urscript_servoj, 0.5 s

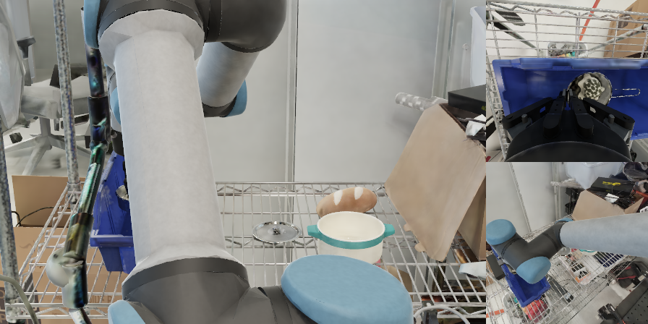R joints -165 -39 73 -130 -91 -78, 723 325 91, 12 1 -99, 99 5 12, 5. Camera -595 68 665, 94 4 -35, 4 -100 0
servoj([-2.8806, -0.6892, 1.2745, -2.2720, -1.5967, -1.3603])
rq_move(241)

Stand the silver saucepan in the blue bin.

servoj([-2.8808, -0.6362, 1.2894, -2.3391, -1.5976, -1.3584])
rq_move(255)
